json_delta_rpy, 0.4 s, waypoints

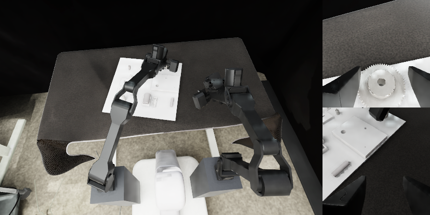R 331 -204 166, 68 34 -65, 45 -89 0, 38. L 628 -62 53, 73 -37 -57, -44 -90 1, 51. Camera -116 7 841, 49 -2 -87, -9 -100 -2

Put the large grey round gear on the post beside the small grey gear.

{"right": {"position": {"x": 0.0, "y": -0.1, "z": 0.0}, "rotation": {"roll": -0.1, "pitch": 0.0, "yaw": -0.1}, "grip": 0.45}, "left": {"position": {"x": 3.2, "y": 3.3, "z": -21.4}, "rotation": {"roll": 0.2, "pitch": -0.1, "yaw": 0.2}, "grip": 0.60}}
